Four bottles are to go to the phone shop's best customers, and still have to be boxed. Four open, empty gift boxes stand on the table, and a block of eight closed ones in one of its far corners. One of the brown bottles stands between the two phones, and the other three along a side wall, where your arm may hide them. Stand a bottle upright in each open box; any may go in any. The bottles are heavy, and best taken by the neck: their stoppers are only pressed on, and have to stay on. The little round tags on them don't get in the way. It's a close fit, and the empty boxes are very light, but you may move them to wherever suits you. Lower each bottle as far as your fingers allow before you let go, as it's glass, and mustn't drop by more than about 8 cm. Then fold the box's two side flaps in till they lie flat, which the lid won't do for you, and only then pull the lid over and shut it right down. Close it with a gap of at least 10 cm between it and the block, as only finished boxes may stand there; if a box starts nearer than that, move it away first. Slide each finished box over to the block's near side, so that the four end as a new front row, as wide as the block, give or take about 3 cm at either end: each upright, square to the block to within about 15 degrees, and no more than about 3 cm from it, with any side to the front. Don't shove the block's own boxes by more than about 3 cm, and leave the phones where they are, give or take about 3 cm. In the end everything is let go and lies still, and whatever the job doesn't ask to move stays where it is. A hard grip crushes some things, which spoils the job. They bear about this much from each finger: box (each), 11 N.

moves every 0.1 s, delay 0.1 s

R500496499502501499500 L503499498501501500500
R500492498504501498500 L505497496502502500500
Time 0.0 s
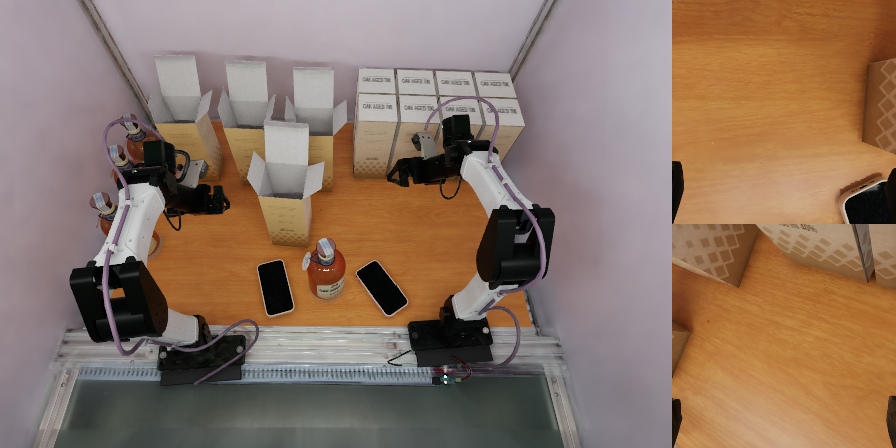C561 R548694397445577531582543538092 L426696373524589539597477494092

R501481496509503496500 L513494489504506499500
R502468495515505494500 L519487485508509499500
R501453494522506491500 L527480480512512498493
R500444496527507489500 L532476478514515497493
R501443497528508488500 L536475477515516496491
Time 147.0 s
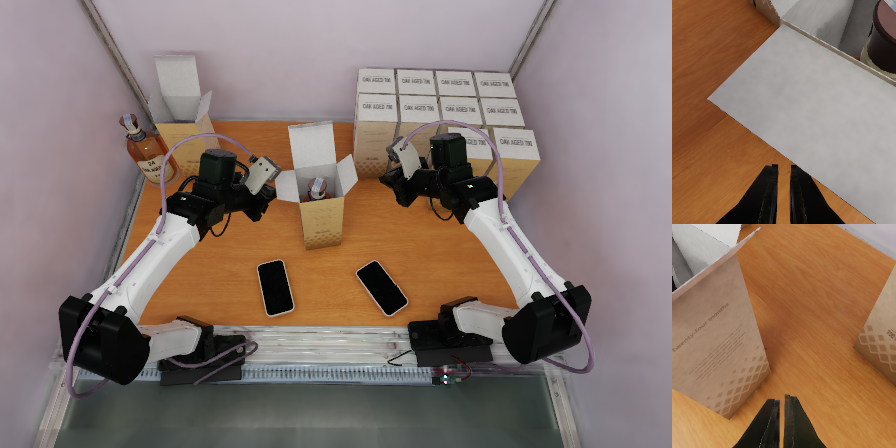C561 R530671379436560548562505578003 L470677374554562557572501431006

R470495511498505494500 L519468498495497501500
R479491506500505497500 L510483495494496502500
R477480503501504499500 L514491498495496501500
R475473500502504500500 L520495502496497500500
R466465500504503502500 L526502504497498500500
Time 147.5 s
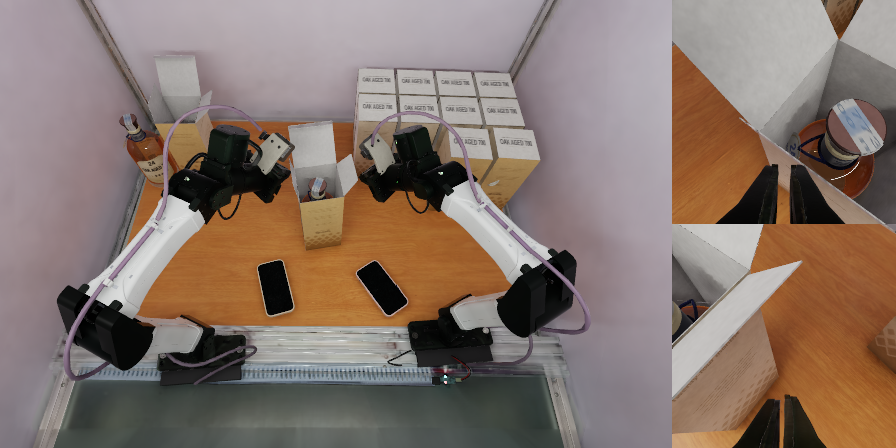C561 R519673381442567546564503577003 L479662377555559559572502431006

R462462500505503503500 L527506504498498499500
R476473502504503503500 L517509501
R478482503504503503500 L512514501499498499500
R478489503505503503500 L508519501499499499500
R476496501505501503500 L506528499
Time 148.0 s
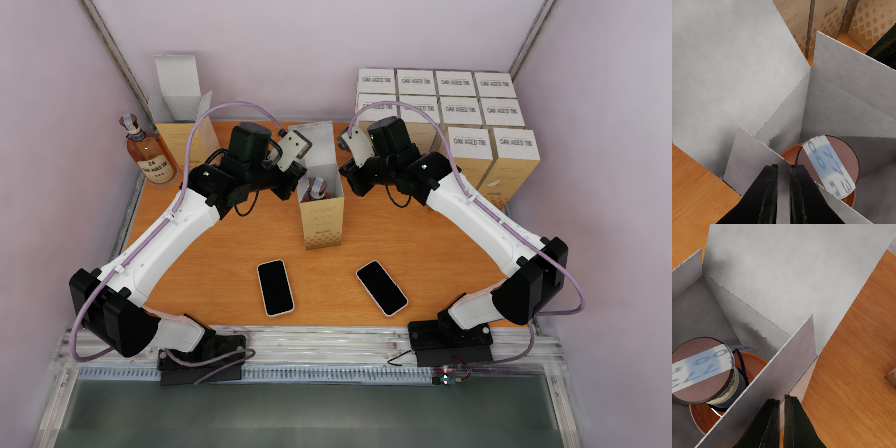C561 R507666380441565547563502577003 L487662378556558559572502430006

R476499501506499504500 L505536496496500501500
R485497504506500505500 L503530495496500501500
R492502504505501504500 L502523495496499501500
R494503503504501503500 L501519494496499501500
R494503502504501503500 L500520493496499502500
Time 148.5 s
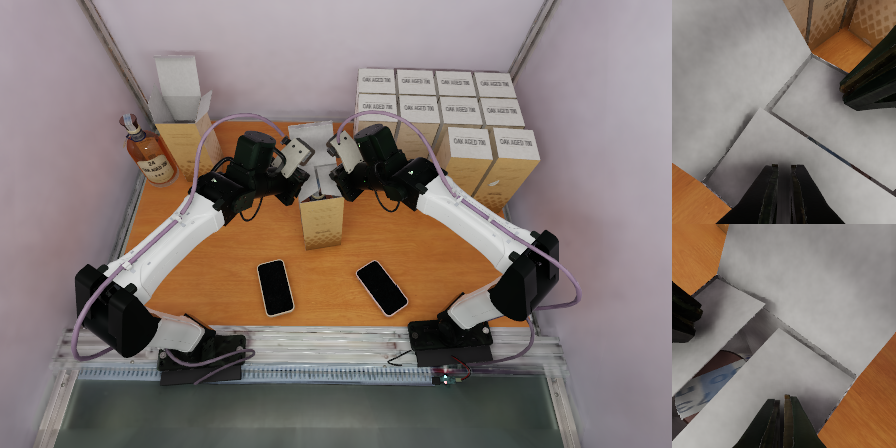C561 R502670379439564547562502578003 L488668379556558559571502430006

R495503500503500503500 L499522492495499503500
R497506498502500501500 L499519493495499502500
R499509495500500499500 L499516493495499502500
R501512493 L499516494496499502500
R502514492497500497500 L499516494496499502500
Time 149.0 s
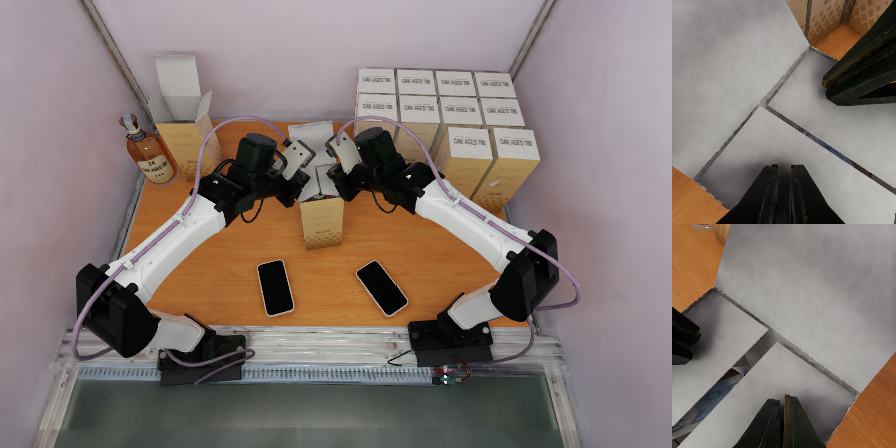C561 R500670381437560549562501578003 L488670378556559558571502430006

R503514492497500497500 L499516494496499502500
R503514492496500496500 L499514494496499501500
R503514492496500496500 L499511494496499501500
R503514492496500496500 L498511494496499502500
R503514492496500496500 L498511494496500502500
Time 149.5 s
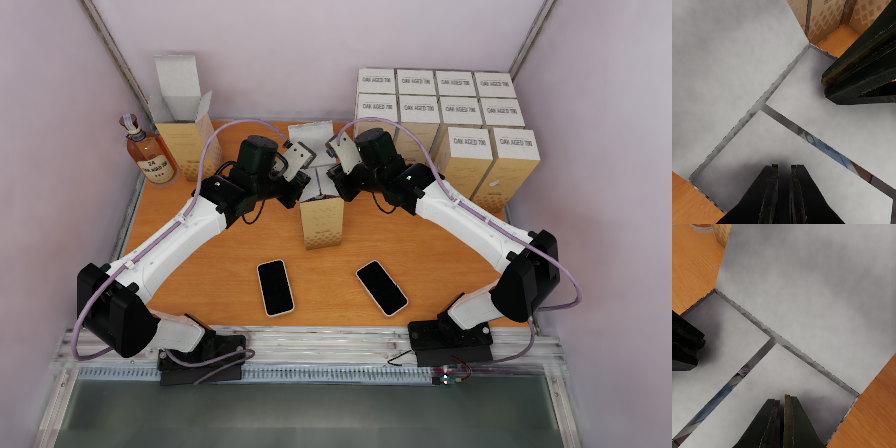C561 R500670381437560549562501578003 L488671378556559559571502430006

R503514492496500496500 L498511494496500502500
R503514492496500496500 L498511494496500502500
R503514493496500496500 L498511494495500502500
R503514493496500497500 L498511495495500503500
R503514493496500497500 L498510495495501503500
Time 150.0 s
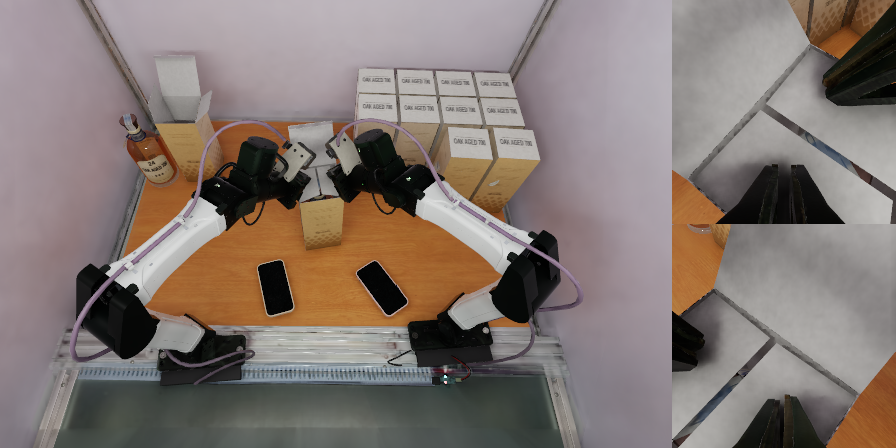C561 R500670381437559550563500578003 L488671378556558559572502431006

R503514493495500496500 L498510495496501502500
R503514493495499496500 L498509495496501502500
R503514493495499496500 L498509495496501502500
R503514493495499496500 L498509495496501502500
R503508494495499496500 L496507493495500503500
R504502494495499496500 L494506491493500504500
R506490496496498497500 L493493491495498502519
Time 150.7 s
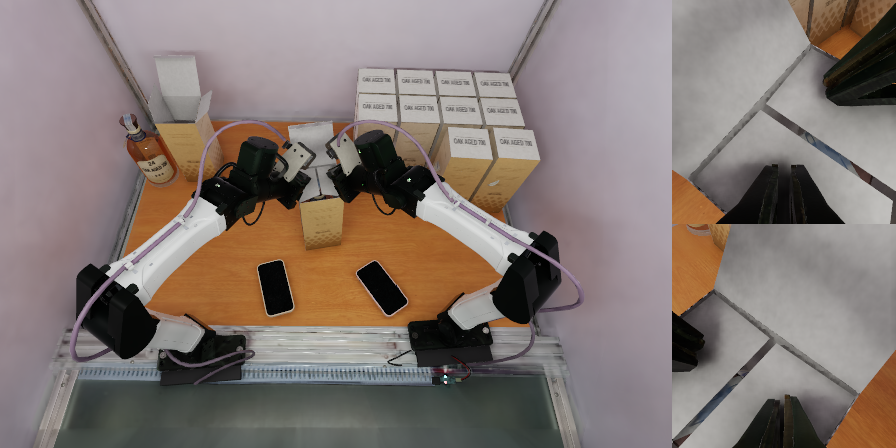C561 R501670381437559551563500578003 L488671378556558559572502431006

R509479499497497499500 L492481492498496500519
R513475506501494503500 L490472489504493496533
R515469515505490508500 L487462488511489491521
R519471525511487514500 L486463482518488486530
R522473530515483518500 L488462480524487481517
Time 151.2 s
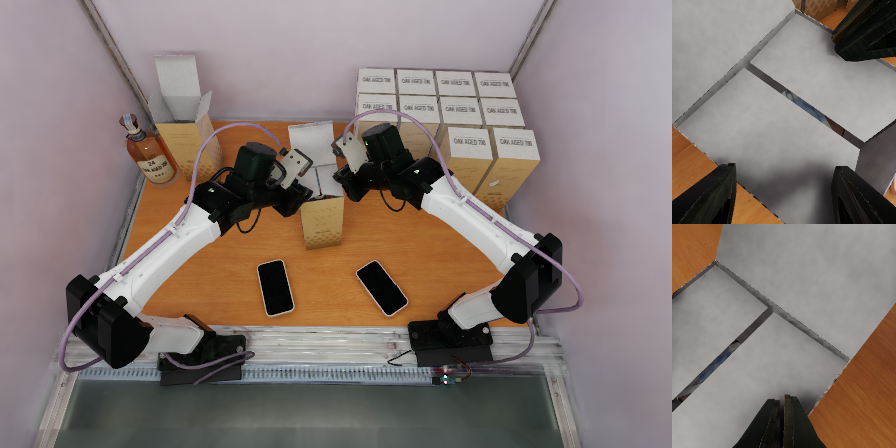C561 R506670380437565543560505580003 L486671370553563557574498433047

R516476532519480521500 L494464487529489477519
R508471533523477524500 L500467495530491476509
R496466537526477525500 L506470509532494475507
R490469540526478523500 L510471517533496474500
R486472543525480521500 L514473523532498475500
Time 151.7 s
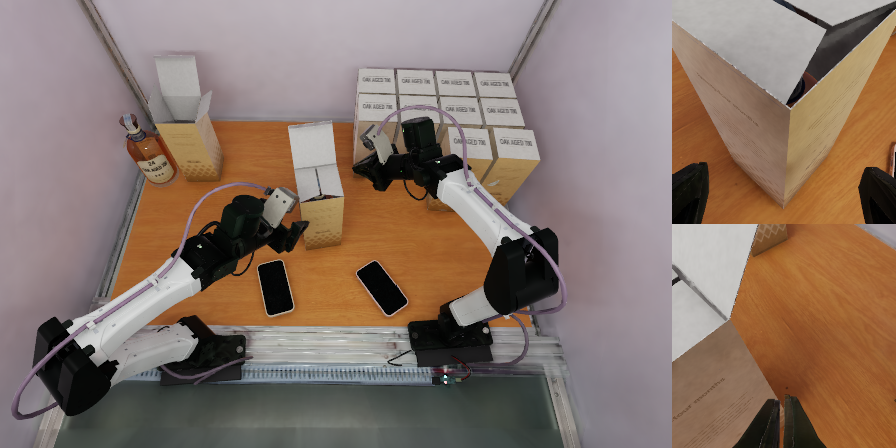C561 R516676390422553534548514587003 L482681359555548568578500438069

R484473544524481520500 L517472526530498476500
R483471544524483519500 L520467529527499479500
R482465544525485519500 L520467530524498481500
R477457537526488517500 L517461526521498484500
R472454529525490516500 L514458523519498485500
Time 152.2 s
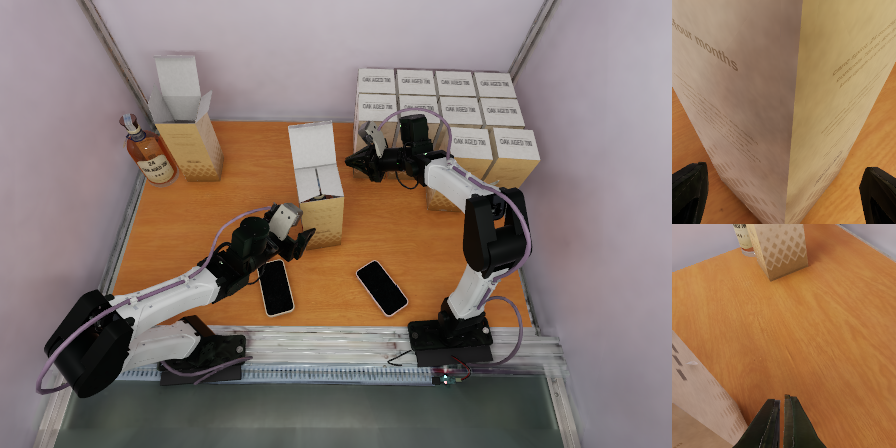C561 R511685403411539523532518593003 L485695363558537573578500438069

R465452519523493513500 L509455518517498487500
R458452513521495511500 L507457515515498489500
R458447506519496509500 L505459513514498490500
R464443507518499507500 L505460512513498490500
R481433507516501504500 L504460512513498490500
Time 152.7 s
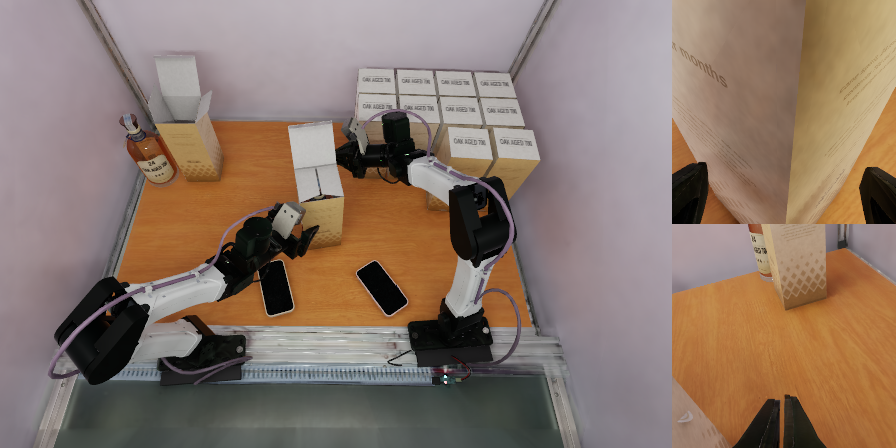C561 R498683403406531517523514596003 L487695365559533574578500438069

R493427505514502501500 L504460512513498491500
R503424495512502497500 L504461512513498491500
R509422484511501494500 L504460512513498491500
R508431484513500497500 L505461512513498491500
R509439479512500495500 L505464511512499491500
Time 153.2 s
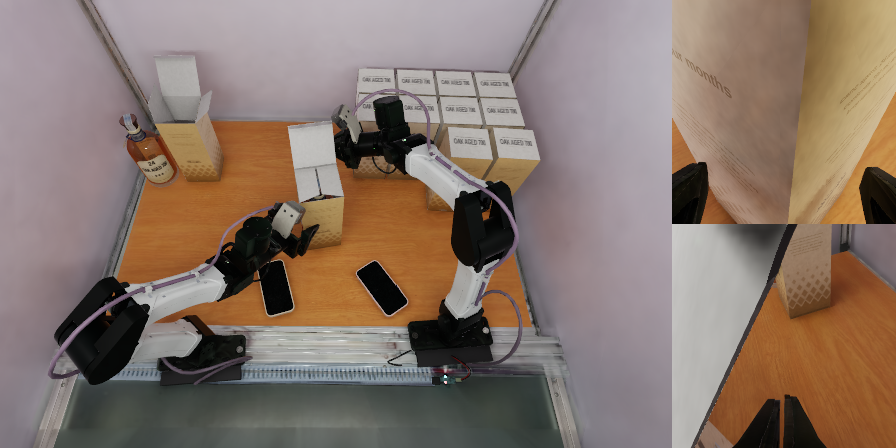C561 R495671401409537518524513596003 L487694366559531575579500438069

R509450475511500493500 L505467509511499492500
R509456469509500492500 L504473507509500494500
R510454465511500492500 L504480505506500496500
R510458463511502494500 L502489503504500498500
R509464464512503494500 L501497500
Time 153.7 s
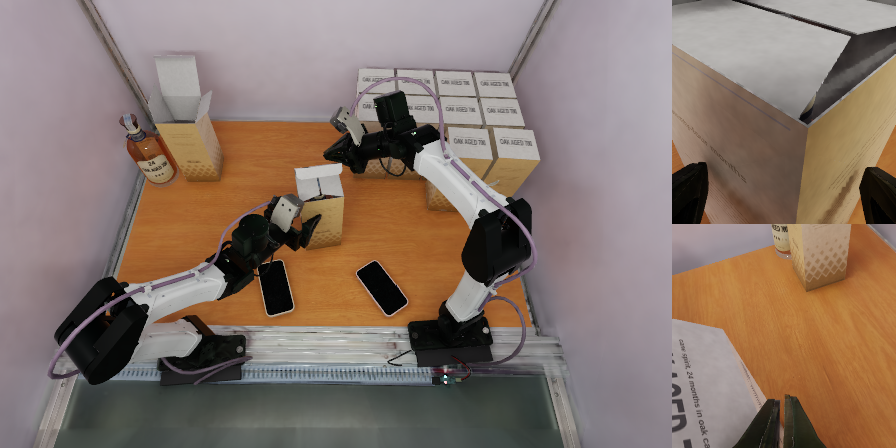C561 R499665389415551515526513596003 L488685368560520578579500439069

R506474469511506495500 L501500500
R503487473509509494500 L501500499
R499494481508511496500 L500499499501501499500
R497496487508513498500 L500498499502501498500
R496495496509514501500 L498503497503501497500
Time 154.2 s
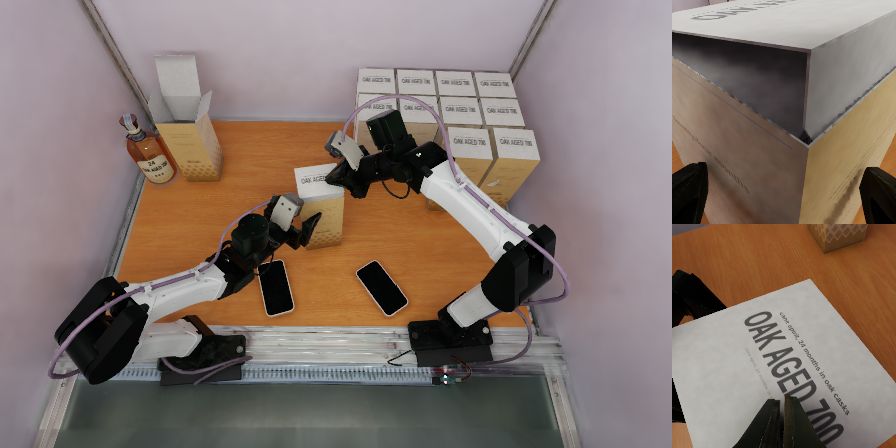C561 R500668372424563518530510595003 L488684368559519578580500439070

R495492502511514504500 L497508495504500497500
R494498505509512505500 L496519494504500496500
R494504505507510504500 L495529493503500497500
R494506505504507503500 L495541494502500498500
R494509505502506502500 L496543494
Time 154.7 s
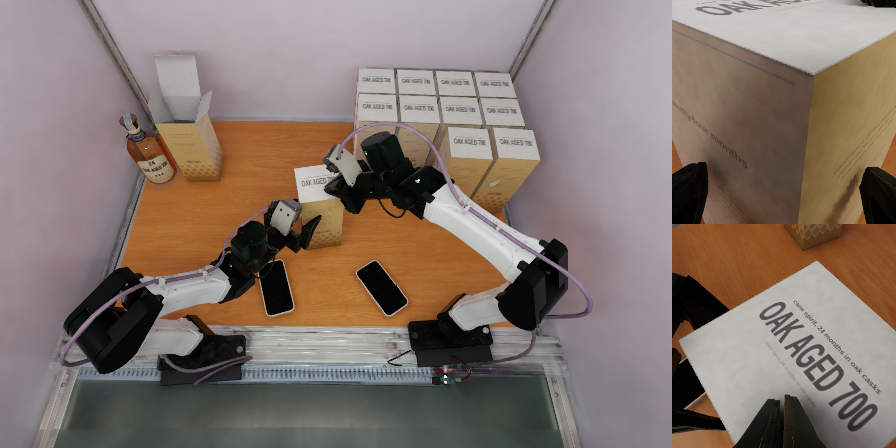C561 R499669369427560532541502591003 L488689368560514579580500439070

R496509505501504501500 L497542495502500498500
R497509504 L496536496503500497500
R499509504 L496521496504500496500
R499509504 L496515495503500497500
R499509503 L497509495503501497500
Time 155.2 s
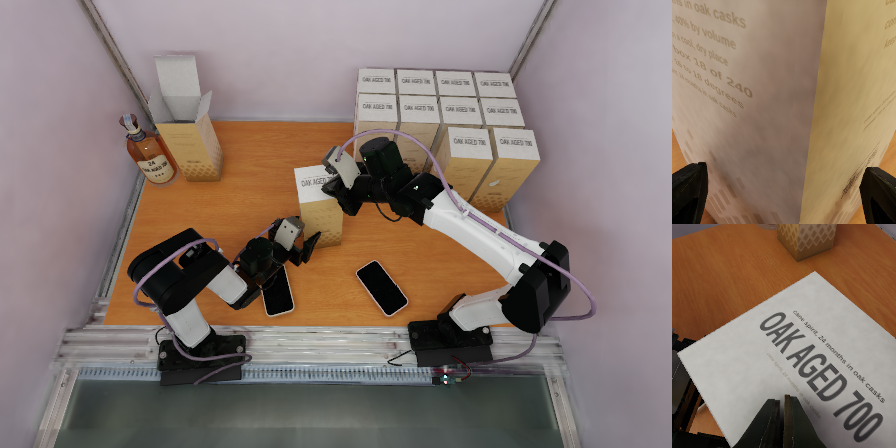C561 R498669369426557535544501590003 L488707368560516579580501439070

R499509503 L496515494
R499509503 L495521493498500501500
R500509503 L495518492497501502500
R500509503 L496508493
R500509503 L495505494500500500500
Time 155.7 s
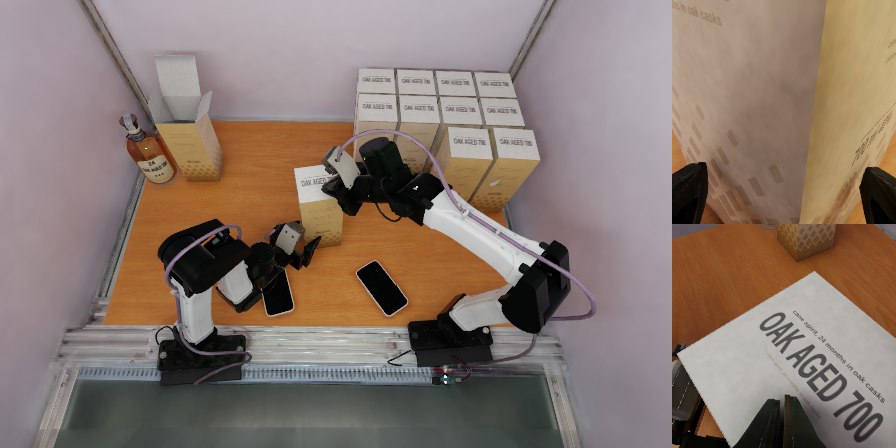C561 R498669369426557535544501590003 L488714368560517578580501439070

R500509503 L496508493499501501500
R500509503 L496509493498501501500
R500509503 L495508493
R500509503 L496506493
R500509503 L496504493
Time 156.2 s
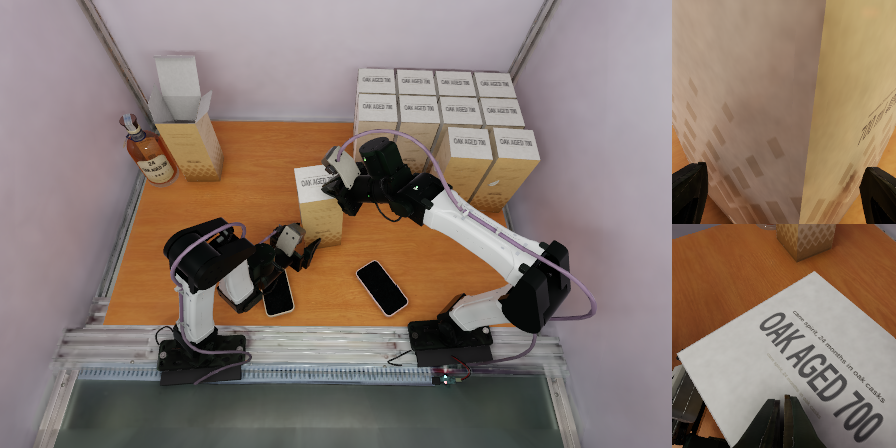C561 R498669369426557535544501590003 L488717368559520578579501439070

R500508503 L496501493
R500509503 L496500494
R500509503 L496500494
R500509503 L497499495
R500509503 L499497497
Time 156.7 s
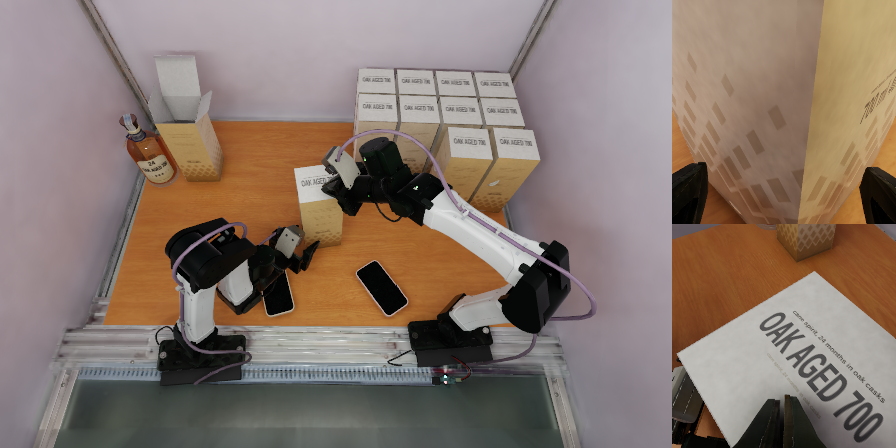C561 R498669369426557535544501590003 L487718367559522578579501439070

R500509503 L501494499502500497500
R500509503 L502492500503500497500
R500509503 L502492500503500497500
R499509503 L501491501503500497500
R499509503 L501491501503500497500
R500509503 L501491502503500497500
R500509503 L502491501503500497500
R500509503 L501491501503500497500
R500509503 L502491501503500497500
R500509503 L501491502503500497500
R500509503 L501491502503500497500
R500509503 L501491502503500497500
R500509503 L502491501503500497500
R500509503 L502491501503500497500
R500508503 L502491501503500497500
R500509503 L501491502503500497500
R500509503 L501491502503500497500
R500509503 L501491502503500497500
R500509503 L502491501503500497500
R500503503 L503492503503500497500
R500497502 L504493505503500497500
R503486501500501500500 L508493511503502497500
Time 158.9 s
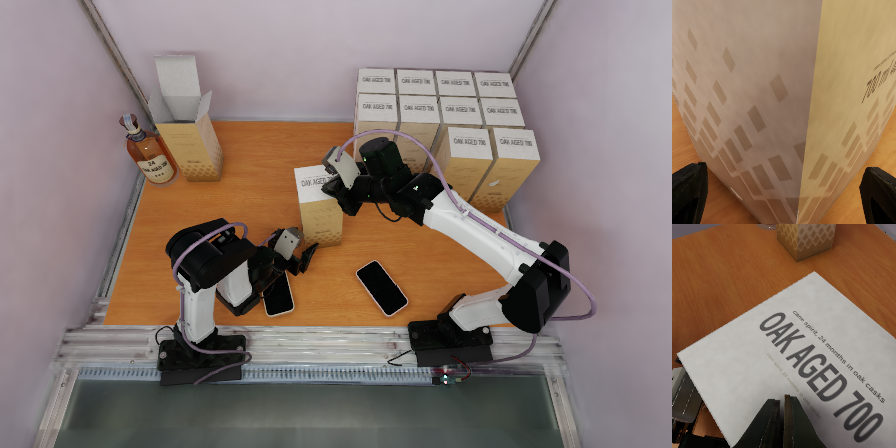C561 R498669369426557535544501590003 L486720366559524577580501439070

R506474499501501502500 L513491516504504496500
R514466497504501507500 L520488522505510495500
R522457496508501511500 L521488525505514496500
R531453494512502517500 L524490524504516498500
R535449494516502522500 L531491523504518499500
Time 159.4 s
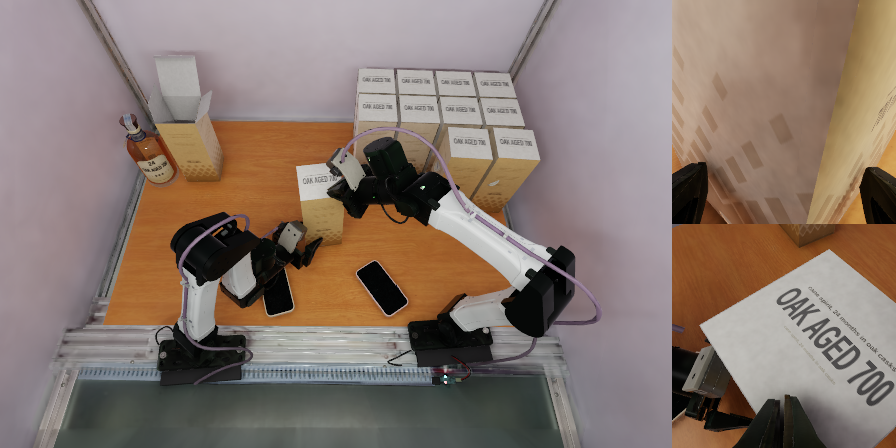C561 R503669366428560534545504589003 L490719371564521574575498434070

R535447494519501525500 L536493519503515501500
R531443496521500527500 L540499515501513502500
R529440497523499528500 L540508512498509505500
R529440496524499528500 L540516511495506507500
R530439494525498528500 L542521509493505508500
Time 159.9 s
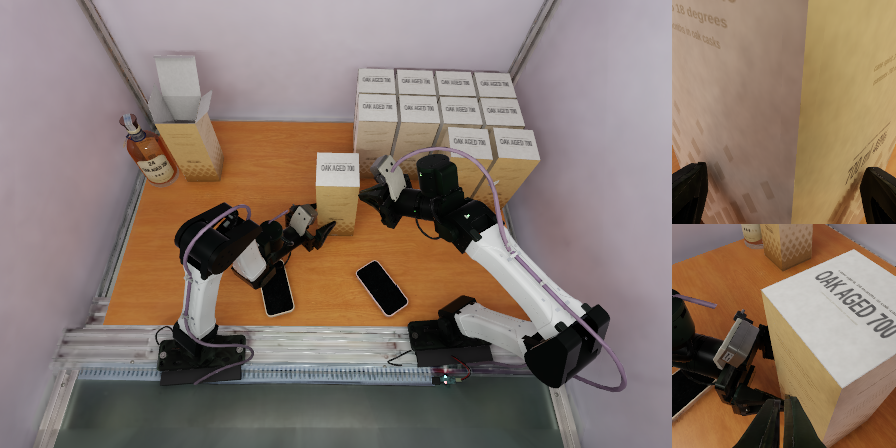C561 R520665363421544543551506586003 L500711380573508568568500427070

R531438492525498527500 L542523509492504509500
R531438489526497526500 L541527510491503510500
R531439486526496524500 L539529511490502511500
R528443484526495522500 L539530512489501512500
R526445483526495519500 L538531512489501512500
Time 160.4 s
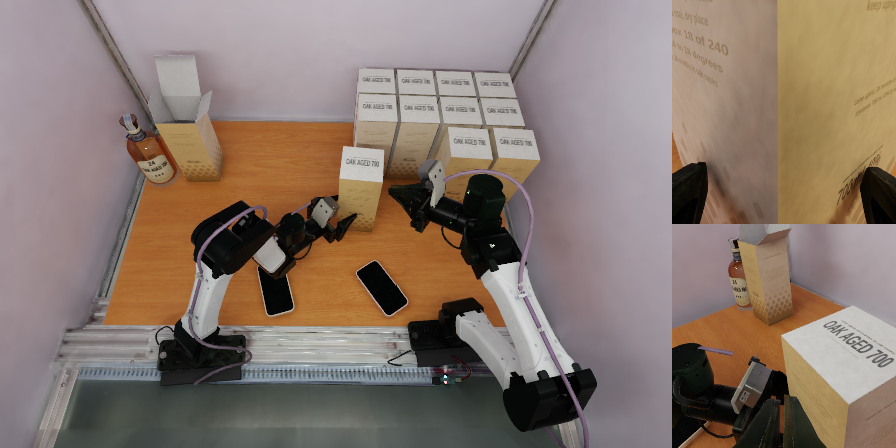C561 R535657362417517553555511582003 L514709385576504565565501424070

R517449483524494514500 L538532512488501512500
R511453483522494510500 L538533512488501512500
R503458484520494505500 L538534512488501513500
R500464486518495502500 L538534512488501513500
R500468489517497500500 L538535511487500513500
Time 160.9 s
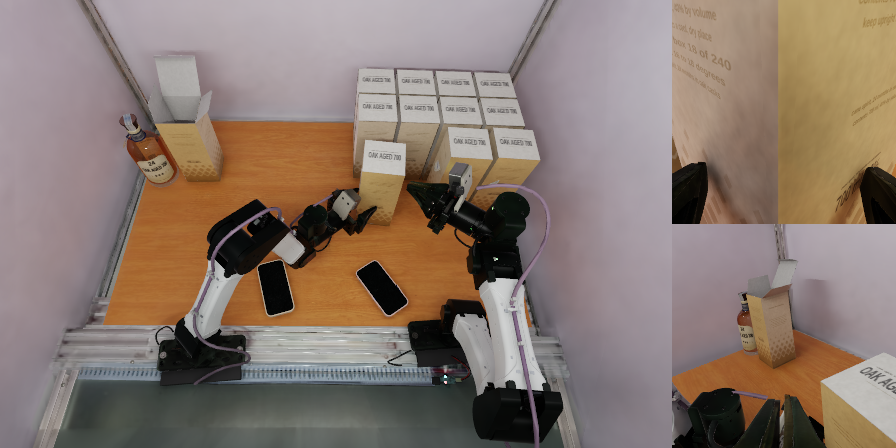C561 R542651360415498553553512584003 L528708391576502564564502424070

R501471491516498499500 L537535511487500513500
R501473493515499499500 L537536511487500514500
R501475494514500499500 L537536511487500514500
R501477494513500499500 L534537511487500514500
R501479495512501499500 L530537509487500514500
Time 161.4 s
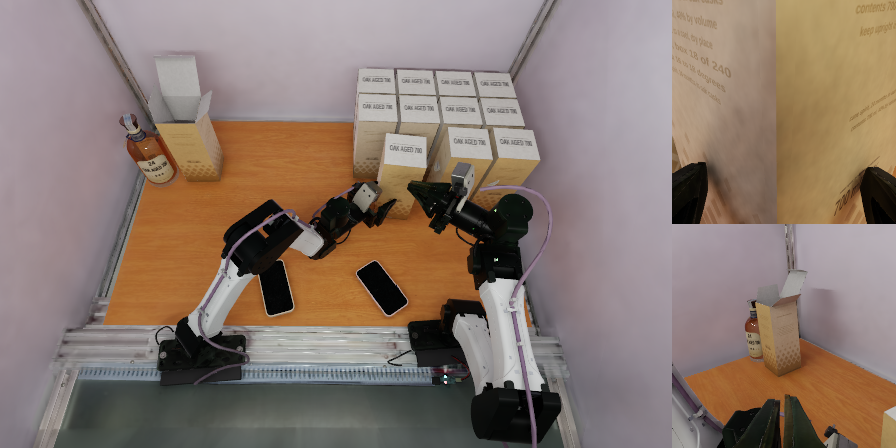C561 R542648358414494551550509586003 L541707397576502565565501424070

R501482496509501499500 L521537505488500515500
R500486498507500499500 L518537504488500515500
R500490499504500499500 L516537504488500515500
R500495500 L516537504488501514500
L512537502488501515500
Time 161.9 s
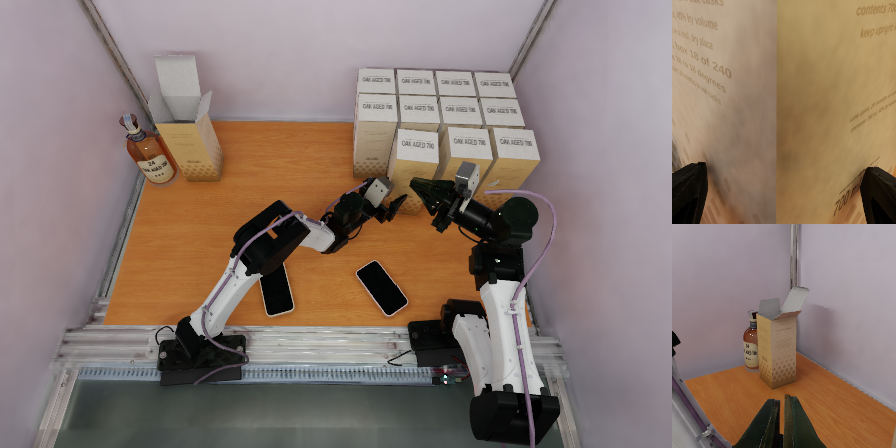C561 R542643357414490550550500587003 L548707400576502565565501424070

R501503502 L510537501488501515500
R501503502 L511537501488501515500
R501503502 L512537502488500514500
R500503502 L511537501488500514500
R500503501 L510537500488500515500
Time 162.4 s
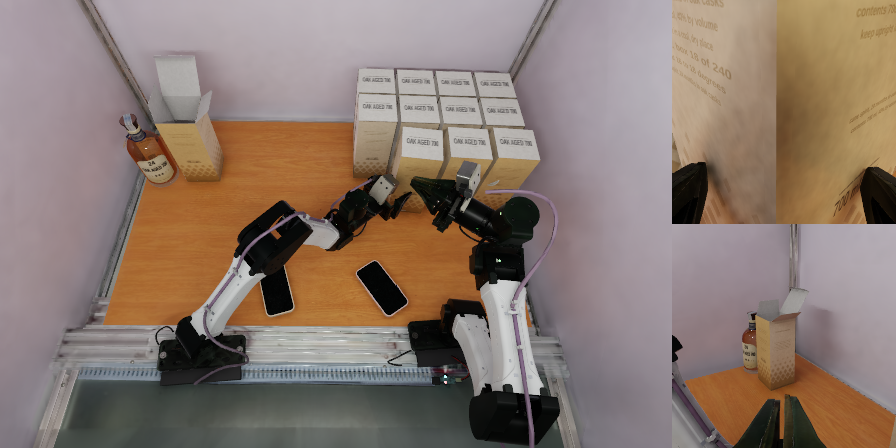C561 R542643357414490550550500586003 L551707402576502565565500424070

R500502501 L509537500488501515500
L508538499488501515500
L506538498488501514500
L505538497488501514500
L504537497489501514500
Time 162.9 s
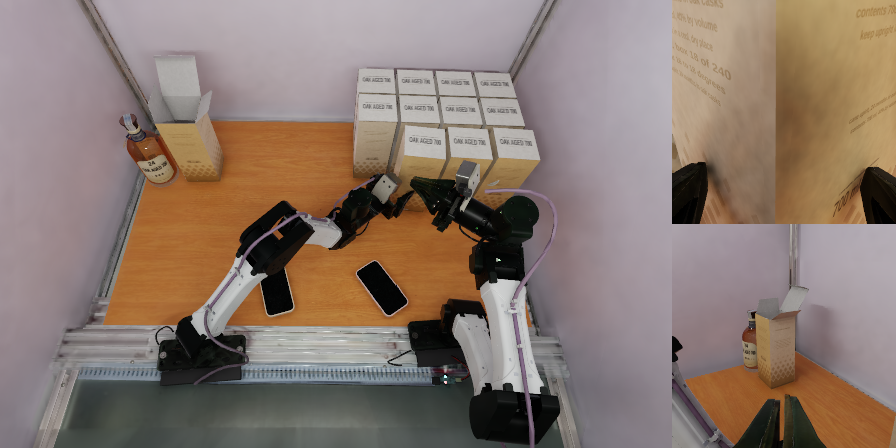C561 R542643357414491550550500587003 L553707403576502565565500424070

L504537497488501514500
L504537497488501514500
L504537497489501514500
L502538496489501514500
L501537495489501514500
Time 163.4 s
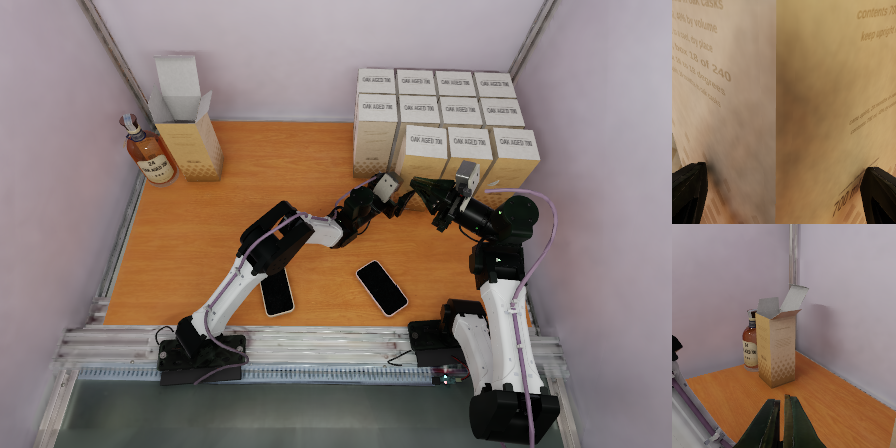C561 R542643357414491550550501587003 L554707403576504565565500424070

L499537495490500513500
L499537495490500513500
L498537495490501513500
L498537495490501513500
L498537495490501512500
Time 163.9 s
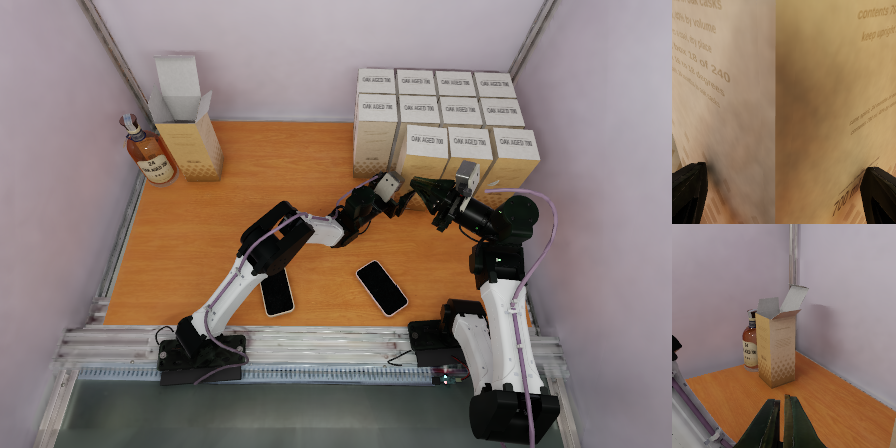C561 R542643357414491550550501587003 L554707404576504565565500424070

L498536495490501512500
L494532492490501513500
L491528490490501513500
L481517482489501515500
L471506475488501516500
L461487471489500514500
L455459477493499509500
L450454486496496506500
